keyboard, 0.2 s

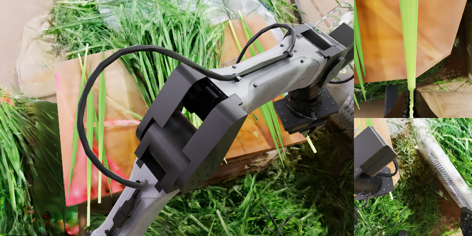R 279 379 262, 1 89 46, 100 0 -2, 94. L 198 652 278, 20 97 -15, 96 -16 25, 6. Camera 688, -9 89 44, 99 10 0

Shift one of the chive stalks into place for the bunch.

L> d2 f13 s1 x2
